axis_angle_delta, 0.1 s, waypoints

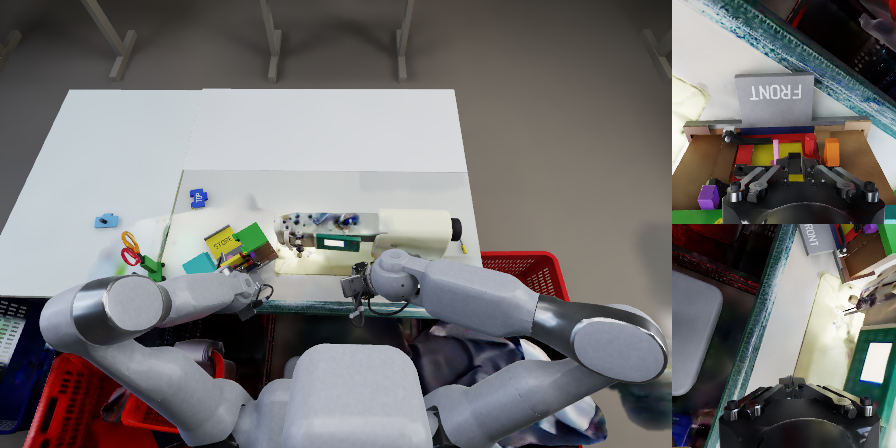R 345 -41 208, 22 26 -94, 91 30 30, 0. L 397 333 92, 40 30 -87, -57 82 3, 14. Camera 59 -20 1171, 43 3 -90, 2 -100 -2

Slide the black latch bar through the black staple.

right position: 0.0 0.0 0.0; rotation: 0.40 0.56 0.73 0.5
left position: 0.0 -0.1 0.1; rotation: -0.83 -0.56 0.00 0.8; gripper: 2.7
